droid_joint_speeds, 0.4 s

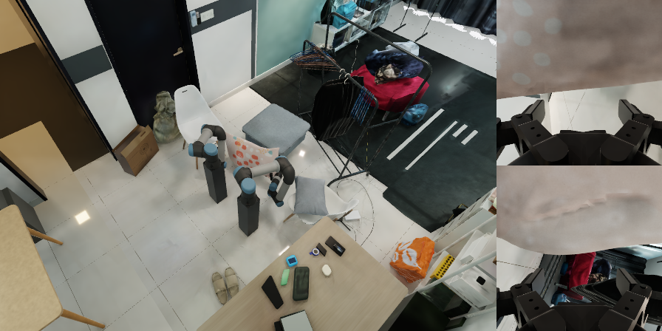R joints -195 12 91 -272 -50 -112, 588 -105 358, 89 43 -14, 1 29 96, 82. L joints -141 21 91 -269 -115 -277, 368 586 257, 92 20 -34, -26 -36 -90, 85. Camera -817 -1176 2728, 39 45 -80, 75 -66 0

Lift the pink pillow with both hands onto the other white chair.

[0.00, 0.01, -0.06, 0.09, 0.06, -0.01, 0.03, 0.02, 0.03, -0.20, 0.13, -0.09, 0.00, 0.01]
